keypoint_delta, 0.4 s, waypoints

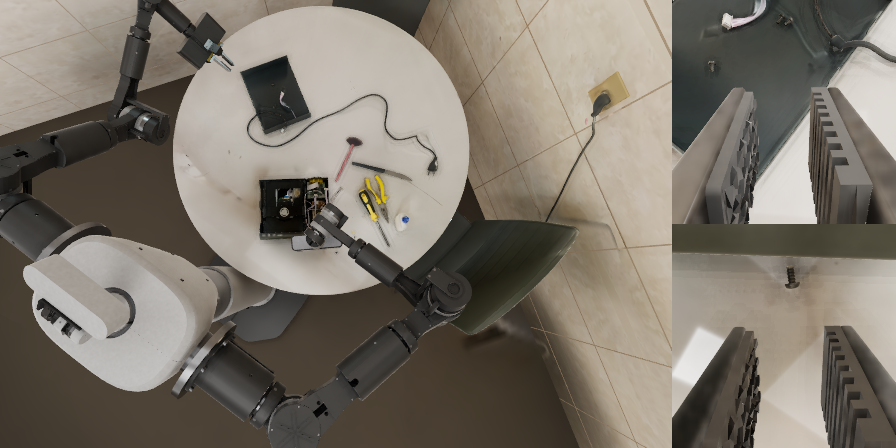R -57 1280 85, 0 100 0, 100 0 8, 18. L -345 1200 653, 61 71 -37, -52 1 -85, 15. Camera 1338, 0 99 12, 100 0 0

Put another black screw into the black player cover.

R502543499503500500494500499 L500500500503500504498500496
